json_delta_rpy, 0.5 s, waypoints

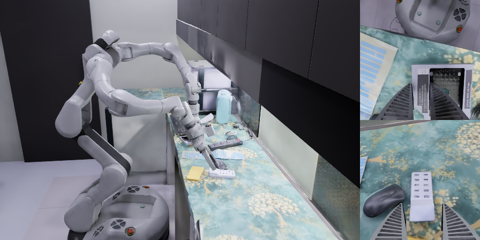R 619 -260 67, 50 0 -86, 1 -100 0, 76. L 478 97 40, 0 -2 -100, -45 89 -2, 34. Camera 618 -1758 854, -11 93 -34, 99 12 0

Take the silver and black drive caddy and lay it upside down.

{"right": {"position": {"x": -33.3, "y": 26.3, "z": 0.0}, "rotation": {"roll": 3.2, "pitch": -7.3, "yaw": -0.7}, "grip": 0.42}, "left": {"position": {"x": 6.7, "y": -14.3, "z": 55.0}, "rotation": {"roll": -12.4, "pitch": -4.3, "yaw": -1.5}, "grip": 0.15}}
